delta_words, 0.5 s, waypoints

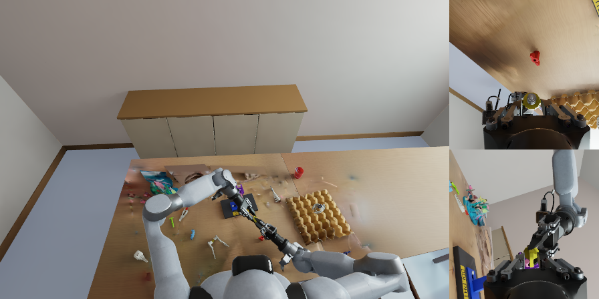R 140 1106 463, -74 -17 65, 31 -94 11, 22. L 135 1102 469, 60 66 -44, 39 23 89, 31. Camera 1290, -2 75 66, 100 2 0

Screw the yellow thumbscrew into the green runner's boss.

R left 1 up 1 away 2 tipaway 0 close 22 L right 0 tipaway 0 open 14
